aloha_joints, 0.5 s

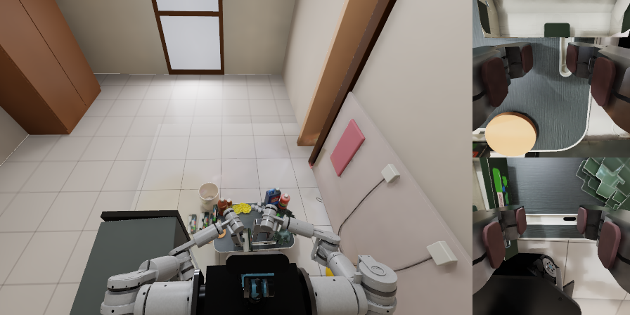R joints 141 -87 13 77 50 -89 -113, 436 -158 64, 0 0 -100, 1 -100 0, 83. L joints -112 -107 151 -65 -16 82 27, 438 -3 20, 0 -17 -99, -100 0 0, 58. Camera -86 66 1549, 65 -3 -76, -3 -100 2
[-1.954, -1.876, 2.630, -1.136, -0.277, 1.437, 0.466, 0.57, 2.457, -1.517, 0.227, 1.350, 0.871, -1.559, -1.970, 0.82]

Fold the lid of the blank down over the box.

[-1.948, -1.875, 2.631, -1.137, -0.278, 1.437, 0.465, 0.56, 2.447, -1.516, 0.216, 1.331, 0.863, -1.535, -1.980, 0.82]
